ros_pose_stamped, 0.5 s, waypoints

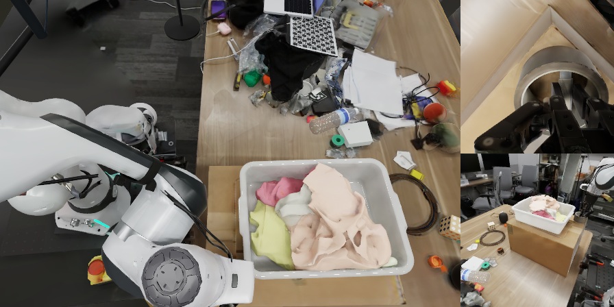R 345 -243 295, 17 8 -98, -65 76 -5, 14. Camera 357 -295 1008, 3 46 -89, 100 -4 1
pose: {position: {x: 0.3449, y: -0.2425, z: 0.2945}, orientation: {x: -0.348, y: 0.933, z: 0.010, w: 0.092}}
gripper: {position: 0.0136}

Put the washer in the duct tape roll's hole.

pose: {position: {x: 0.3479, y: -0.2474, z: 0.2918}, orientation: {x: -0.349, y: 0.933, z: 0.005, w: 0.089}}
gripper: {position: 0.0286}
